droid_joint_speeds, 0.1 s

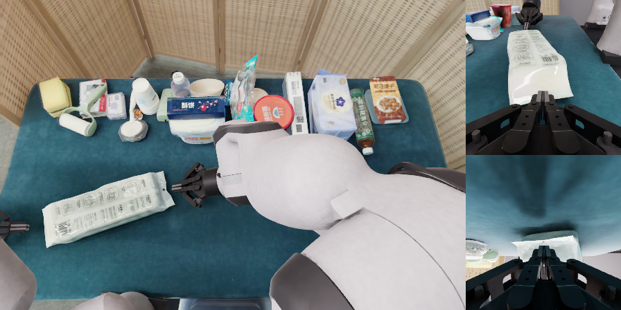R joints 34 28 3 -133 108 130 -24, 352 181 57, -9 85 -52, -99 -11 0, 2. L joints 40 54 40 -104 -45 70 140, 192 580 59, 19 -91 -37, -98 -21 0, 1. Camera 166 16 849, 36 3 -93, 12 -99 1

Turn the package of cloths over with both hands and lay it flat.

[0.00, -0.02, 0.00, -0.02, 0.00, 0.00, 0.00, 1.00, 0.05, 0.08, -0.03, 0.08, -0.01, -0.02, 0.01, 1.00]
